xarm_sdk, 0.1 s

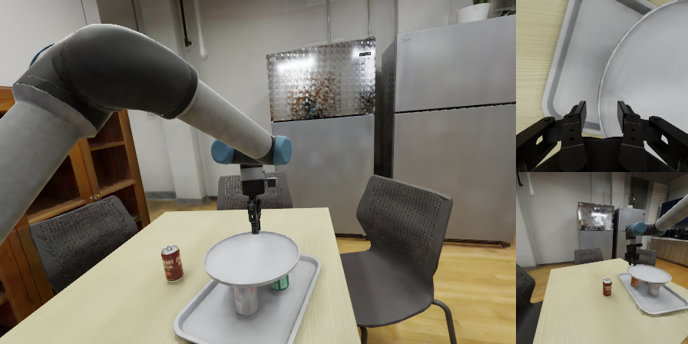R 701 -79 142, -22 -4 -98, -96 -17 22, 38. Camera -14 -339 507, 92 30 -23, 29 -95 -10
arm.set_servo_cartesian([701.4, -78.7, 142.4, 167.2, 0.0, -79.7])
arm.set_gripper_position(380)

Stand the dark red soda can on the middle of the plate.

arm.set_servo_cartesian([689.7, -51.3, 166.8, 168.0, 0.0, -79.7])
arm.set_gripper_position(428)
